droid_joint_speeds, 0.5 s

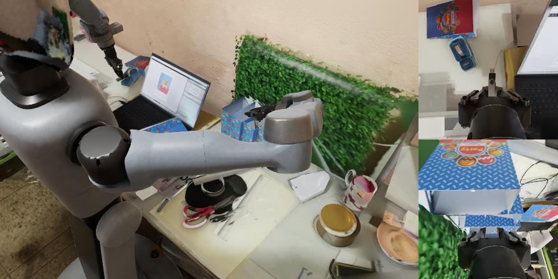R joints -143 -43 85 68 -104 -7 52, 604 -148 186, 19 80 -57, -97 24 0, 26. L joints 111 63 -8 -82 -140 24 27, 482 505 121, 14 -1 -99, -6 -100 0, 18. Camera -171 -617 957, 53 46 -72, 65 -76 0

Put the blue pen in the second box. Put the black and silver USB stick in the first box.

[0.33, 0.15, -0.01, 0.21, -0.09, 0.23, 0.19, 0.69, -0.51, 0.04, 0.00, -0.46, 0.52, -0.50, 0.36, 1.00]
